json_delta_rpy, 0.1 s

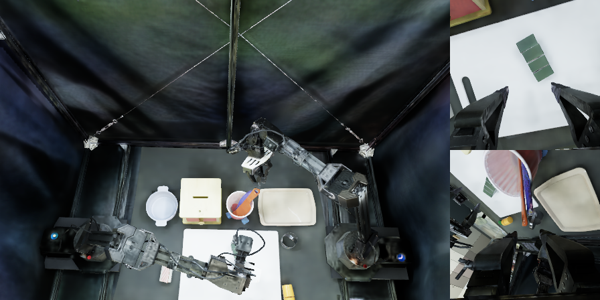R 193 -112 200, -58 -8 -81, 69 -58 -44, 29. L -64 -28 100, 36 1 -93, -17 -98 -7, 61. Camera -185 16 1254, 43 0 -90, 3 -100 1

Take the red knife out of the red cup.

{"right": {"position": {"x": -0.2, "y": -0.4, "z": -1.5}, "rotation": {"roll": -0.5, "pitch": 0.8, "yaw": 0.4}, "grip": 0.43}, "left": {"position": {"x": -1.5, "y": -5.5, "z": -6.1}, "rotation": {"roll": 0.2, "pitch": -0.9, "yaw": 3.7}}}
